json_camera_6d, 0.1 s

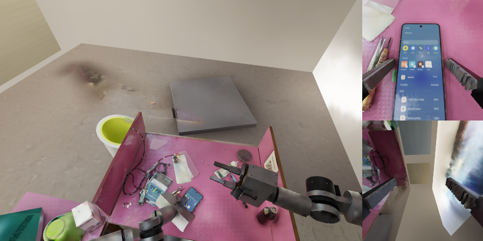R 108 159 532, -91 -29 28, 1 -71 -71, 78. L 22 378 774, 41 24 88, 74 48 -47, 78. Base. Camera 847, -1 -68 -73
{"right": {"position": [0.108, 0.159, 0.532], "rotation": [-0.407, 0.645, -0.647, 0.007, -0.706, -0.708], "gripper": 0.078}, "left": {"position": [0.022, 0.378, 0.774], "rotation": [0.536, -0.844, -0.018, 0.739, 0.480, -0.472], "gripper": 0.078}, "base": [0.000, 0.000, 0.000]}

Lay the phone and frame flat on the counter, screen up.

{"right": {"position": [0.108, 0.159, 0.532], "rotation": [-0.407, 0.646, -0.646, 0.008, -0.705, -0.710], "gripper": 0.078}, "left": {"position": [0.013, 0.371, 0.753], "rotation": [0.537, -0.843, -0.020, 0.739, 0.482, -0.470], "gripper": 0.078}, "base": [0.000, 0.000, 0.000]}
